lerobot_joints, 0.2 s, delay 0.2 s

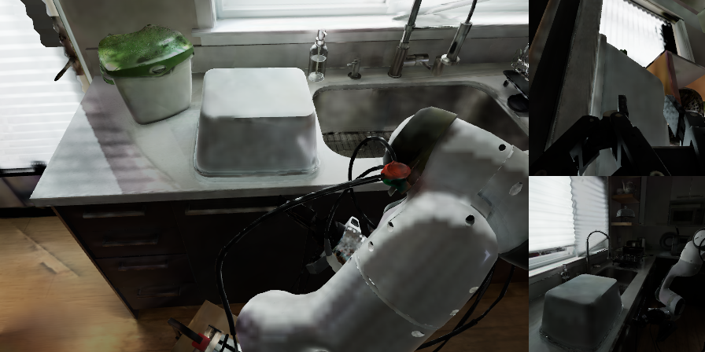R joints -29 34 18 -141 79 84 -107, 378 217 27, 4 97 25, -41 -21 89, 40. Camera -118 -4 705, 60 33 -73, 48 -88 0
{"j1.pos": -29.4, "j2.pos": 33.9, "j3.pos": 18.3, "j4.pos": -141.4, "j5.pos": 79.2, "j6.pos": 84.1, "j7.pos": -107.2, "grip.pos": 45}

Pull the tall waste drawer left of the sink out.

{"j1.pos": -26.7, "j2.pos": 56.7, "j3.pos": 13.6, "j4.pos": -122.2, "j5.pos": 67.8, "j6.pos": 84.8, "j7.pos": -111.4, "grip.pos": 45}
